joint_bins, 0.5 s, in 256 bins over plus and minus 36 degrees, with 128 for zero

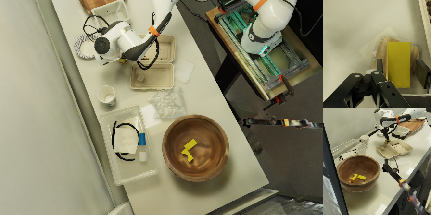R joints -52 78 65 -67 -80 92 -34, 654 -274 39, -23 -24 -94, -71 70 -1, 48. Camera 768 360 1296, -12 -22 -97, -87 48 0

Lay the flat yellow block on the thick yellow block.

128 123 132 128 131 123 127 138
